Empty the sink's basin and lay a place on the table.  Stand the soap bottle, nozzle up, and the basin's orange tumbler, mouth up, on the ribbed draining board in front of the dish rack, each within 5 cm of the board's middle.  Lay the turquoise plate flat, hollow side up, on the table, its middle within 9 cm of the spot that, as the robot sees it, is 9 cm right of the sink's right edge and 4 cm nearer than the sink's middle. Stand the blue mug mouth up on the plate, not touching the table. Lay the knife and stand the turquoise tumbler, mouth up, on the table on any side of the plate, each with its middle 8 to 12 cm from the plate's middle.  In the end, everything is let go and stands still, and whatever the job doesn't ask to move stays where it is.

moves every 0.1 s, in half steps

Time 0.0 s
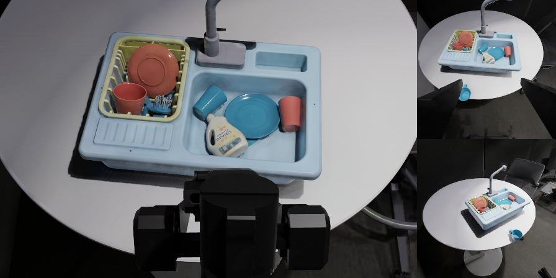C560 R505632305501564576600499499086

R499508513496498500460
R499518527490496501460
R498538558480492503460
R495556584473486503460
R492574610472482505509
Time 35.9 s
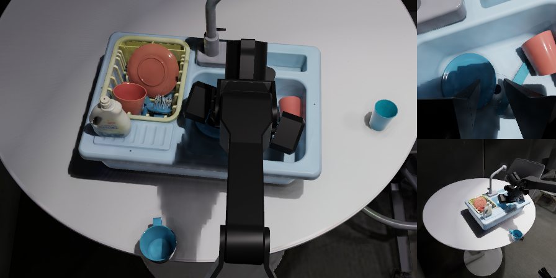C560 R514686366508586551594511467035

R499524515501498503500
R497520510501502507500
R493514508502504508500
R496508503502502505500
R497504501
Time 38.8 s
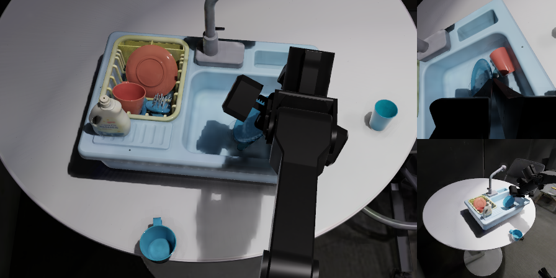C560 R529673360499576565585535460001

R599454474545550559500
R596474475538556564500
R601490474531560567500
R611514468518556558500
R622532465508550552500
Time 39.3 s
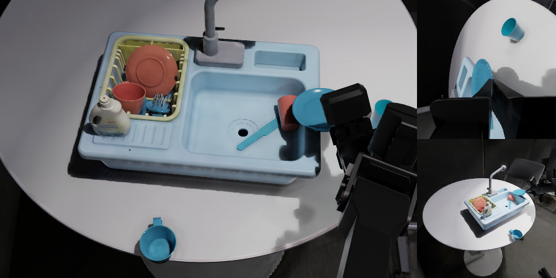C560 R555672353503557582528578444001

R605546467493524521500
R585554469482502495500
R550540480481488480500
R526524489486482481500
R511506497494490490500
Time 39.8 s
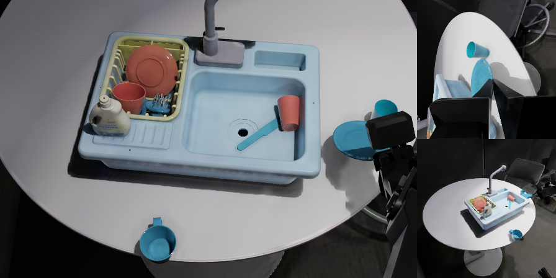C560 R571683346505567574531569435001

R504496500
R499492502
R502492501
R502492501
R502492501
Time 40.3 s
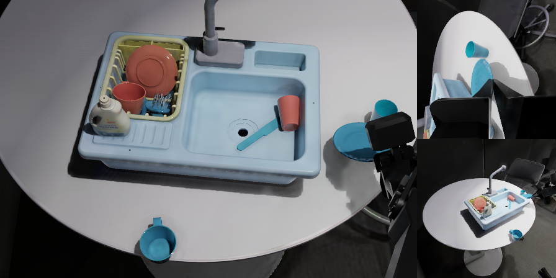C560 R571683346505567574532569435001

R499494502
hold
R500496500
hold
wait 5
R512508495493490487500
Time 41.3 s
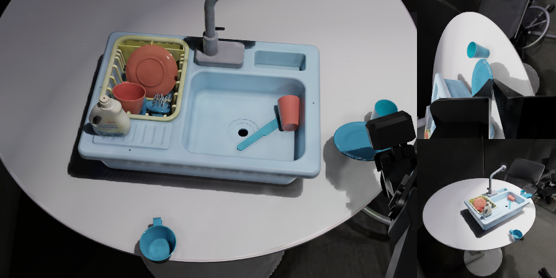C560 R571682347505567574532569435001

R521516491487480477500
R535520487482470467500
R538522484479468463500
R526514489486478476500
R512508495492490489500
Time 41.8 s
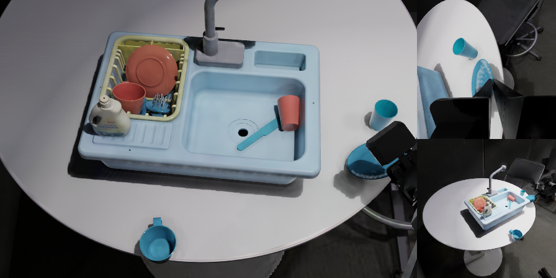C560 R578687344506575566561550438001

R504504500
R500504500
R500506500
R503506499
R502504501
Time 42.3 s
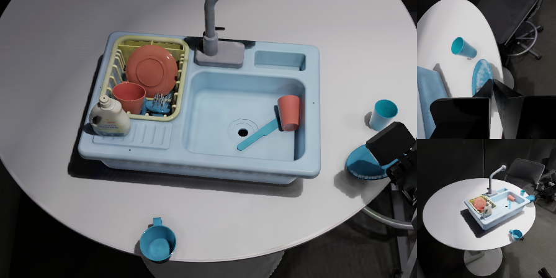C560 R578688344506575566561550438001

R500506500
R502510501
R503514499
R503516499
R501516498
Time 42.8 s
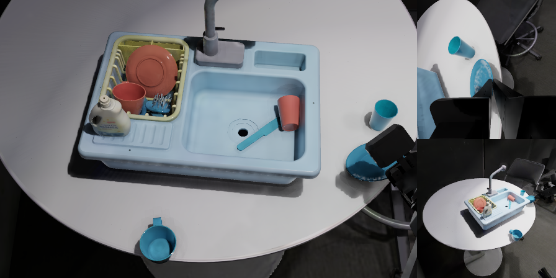C560 R578689344506575566561550438001

R499518497
R501518498
R500514500
R501514498
R501514498
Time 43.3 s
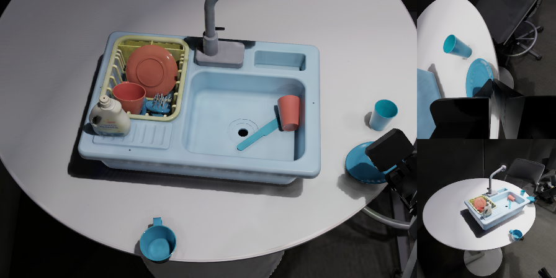C560 R579692343506575566561550438001

R501514498
R498514499
R499512497
R499512497
R501512498
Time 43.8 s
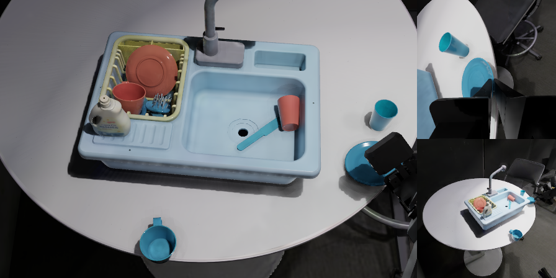C560 R579694343506575566561550438001

R500510500
R498512499
R499510497
R499512497
R499512497
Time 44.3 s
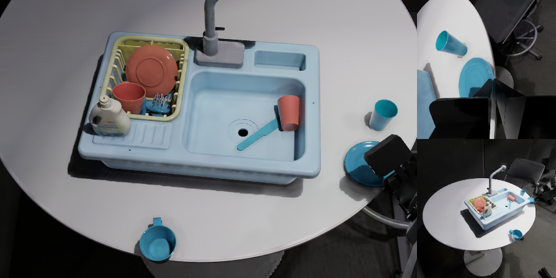C560 R579695343506575566561550438002

R498510499
R501508498
R501506498
R498506499500498500515
R499506497500500500515
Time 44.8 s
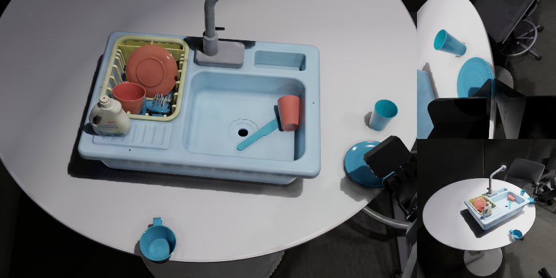C560 R579696343506575566561550438003

R499506497500500500513
R499496502
R502496501
R499496502
hold
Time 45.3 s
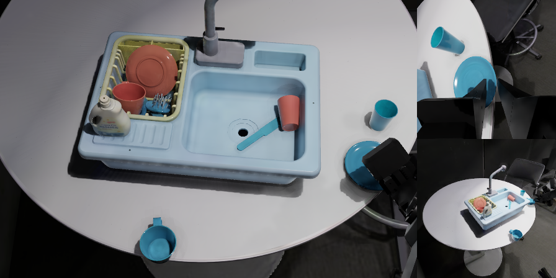C560 R579697342506575566561550439016

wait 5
R501490498495500488510
R502478496490498476510
R482456508494492465507
R466440520500488459500
R429428543513478459506
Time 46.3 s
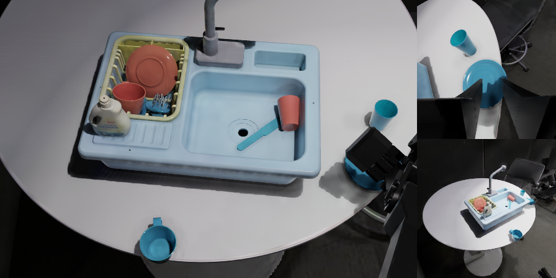C560 R576690344518574564573534441027

R407418561522472460506
R392418568527466455508
R388422571528464449500
R399444563522468448500
R407464554511470451500
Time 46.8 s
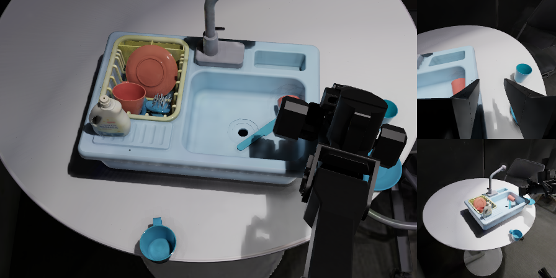C560 R548670362521549585596505473036

R435486535500480466500
R461498522495488477500
R484502509497496489500
R494502503
R498504499
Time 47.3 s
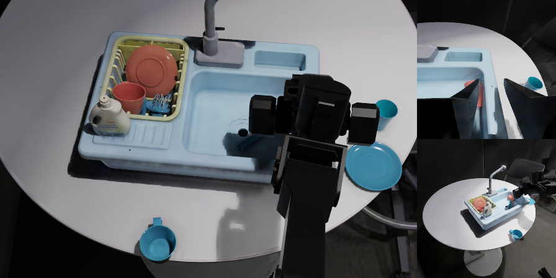C560 R541669366521547586598490482036

hold
hold
hold
hold
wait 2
R489504508496496495476
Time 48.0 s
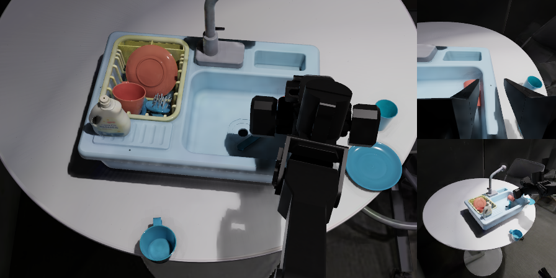C560 R541669366521547586598490481030

R474510513491492488476
R464524519475492475476
R465540522458494463500
R482542515454502463500
R495540509457506467500
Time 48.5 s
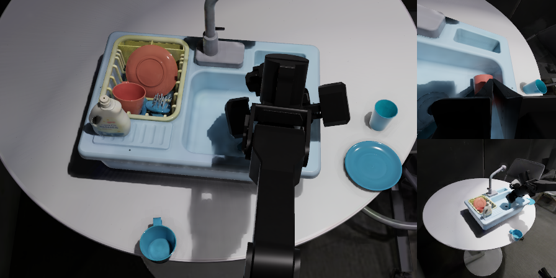C560 R534676370528561574594466493000

R504530505467508473500
R504524500473506478500
R502516501479504484500
R502512501483504489500
R502508501491502495500
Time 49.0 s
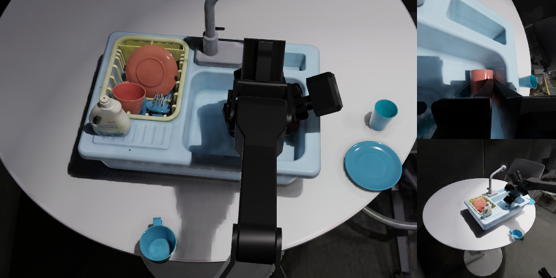C560 R535680371543570558586450497000

R502508501
R496506500
R494504499
R491502500
R487506499
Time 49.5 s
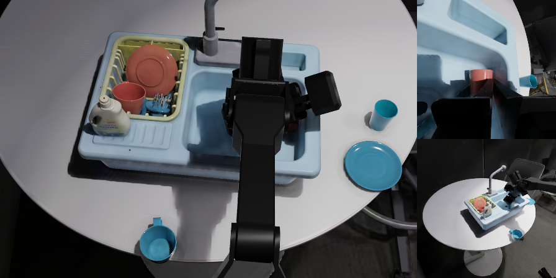C560 R535680371544570557586449497000

R485504499497498501500
R482504499
R485504499
R487504499499498502500
R489506499
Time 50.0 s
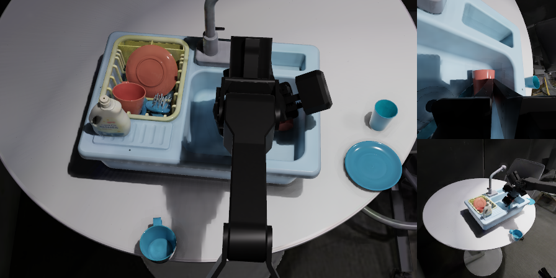C560 R531680371542571557586449499000

R490508497
R494506499
R498506499
R498502495
R495494493
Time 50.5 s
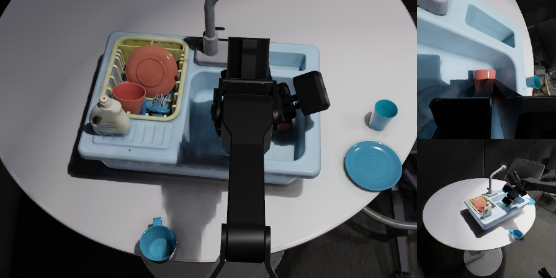C560 R530680371542571557586449499000

R485490485497500501535
R479486479496500498535
R479482475494504494540
R477482476494504494519
R487488486
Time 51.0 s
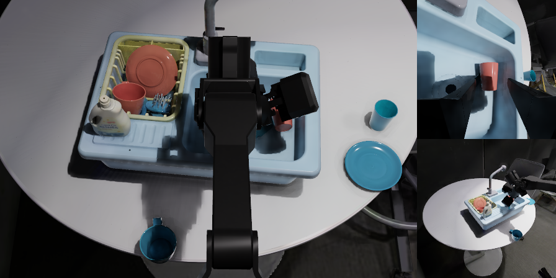C560 R525676366545572554585447500047

R496498495
hold
hold
hold
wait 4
R506508510501500503500
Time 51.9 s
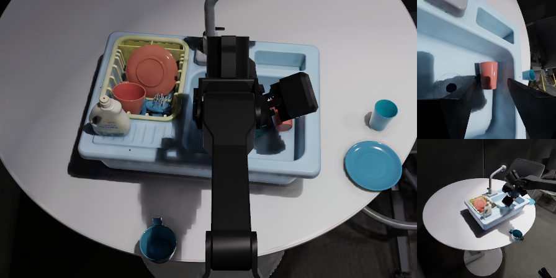C560 R525676366545572553585447500047

R512522520504498505500
R518530526504498505500
R520534527
R517526523
R514522517501498498500
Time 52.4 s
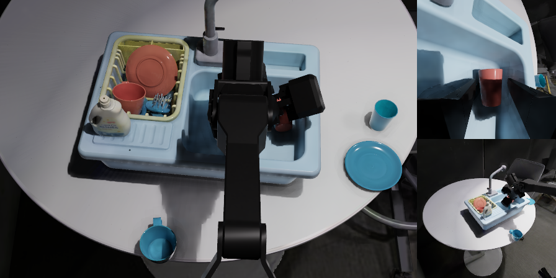C560 R529683371543572555586450499047

R511516508499498497500
R508512507
R504506505
hold
R503500499498498499495
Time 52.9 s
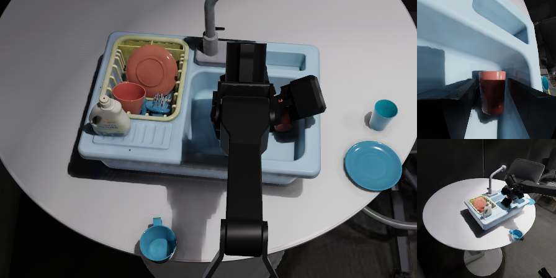C560 R530686372543572555586449500046

R500500500498498499495
R499498502500500500492
R500500500500500500492
R498500499500500500495
R503502499500500500492
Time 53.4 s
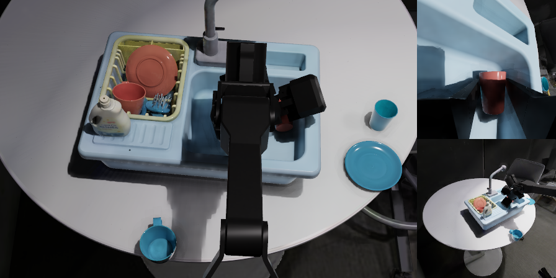C560 R530686372543572555586448501038

R500500500500500500495
R500498500500500500495
R500498500500500500506
hold
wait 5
R496488498504500502500
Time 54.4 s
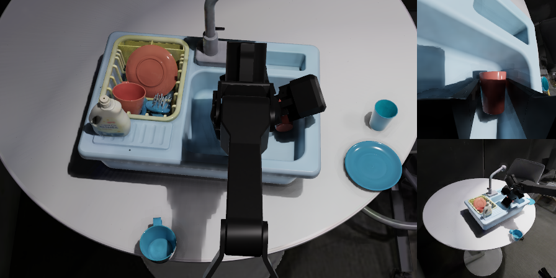C560 R530686372543572555586449501037

R495482497506498501500
R483466493512498507500
R472456489517500511500
R444442478535502533500
R421430470549502552500
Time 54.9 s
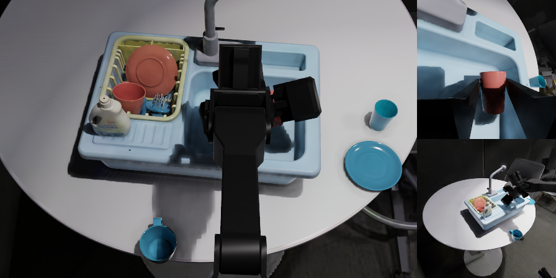C560 R523675369533566567592462492037

R399438460568496547500
R384442457582492534500
R381450451590490520500
R384448450593490514500
R401464452579490509500
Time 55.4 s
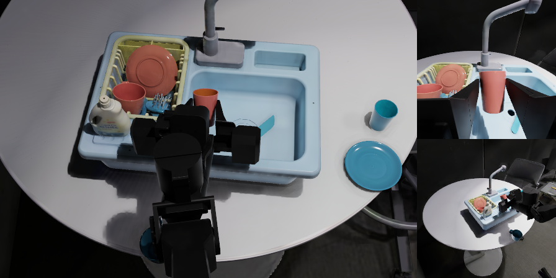C560 R494661358515510598599495485037

R412478456566490509500
R438492471542492507500
R460504482522494505500
R484502496508498502500
R496504498
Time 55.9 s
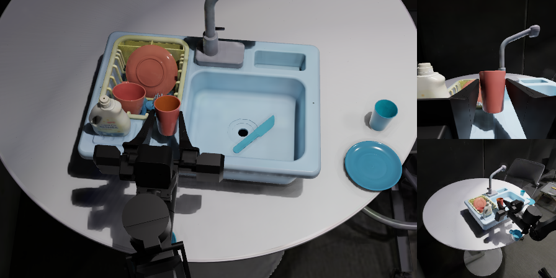C560 R483660353510484598599503490037

R500498500
hold
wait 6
R489504499504496502500
R480508496507492504500
R475512495505490503500
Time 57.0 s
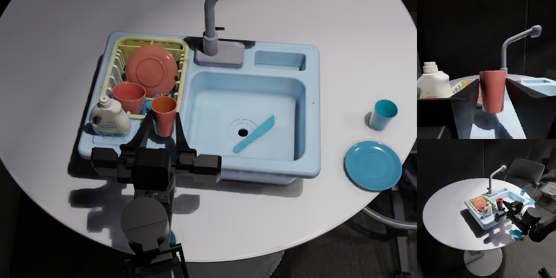C560 R481660353508481598600504493037

R477516496504490502500
R483516498504494502500
R488516498
R491510500502498501500
R493508501
